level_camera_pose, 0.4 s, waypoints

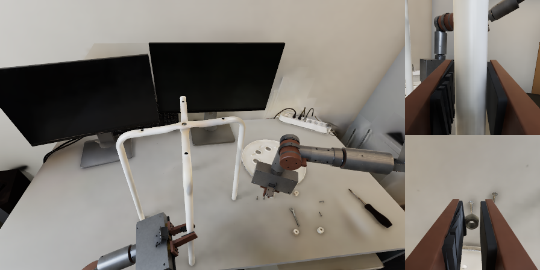R 271 691 426, -1 100 0, -94 -1 34, 10. L -24 536 213, 93 -27 26, 25 -7 -97, 19. Base. Head 0 42. Camera 761, 1 67 75, 100 -1 0
R568673357499600500406499534010 L494634303593473526525493403019 B500500500 E500500

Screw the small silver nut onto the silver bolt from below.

R561674338479593471404485522007 L494634303593473526525493403000 E500499
